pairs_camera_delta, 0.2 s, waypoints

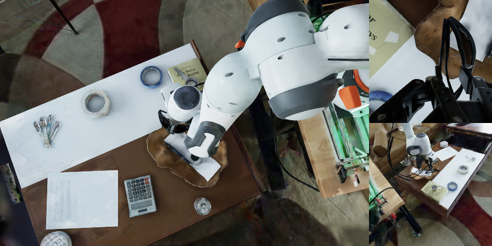R -36 -12 1186, -12 17 98, -35 91 -20, 30. Camera 1271, 0 -20 -98

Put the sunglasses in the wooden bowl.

position x=+39 y=+51 z=+0 rotation rx=+0.6 ry=+0.5 rz=+13.3 grip=-30
